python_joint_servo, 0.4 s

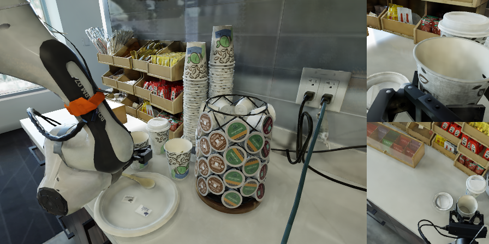R joints -22 21 0 -145 153 115 4, 576 -131 71, 97 5 -23, 6 -100 3, 78. Camera 52 -484 447, 85 31 -42, 33 -94 -2
arm.servo_j([-0.391, 0.358, 0.008, -2.537, 2.667, 2.012, 0.063])
arm.gripper.move(0.078)

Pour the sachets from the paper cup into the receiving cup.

arm.servo_j([-0.413, 0.377, 0.034, -2.536, 2.700, 1.998, 0.021])
arm.gripper.move(0.079)
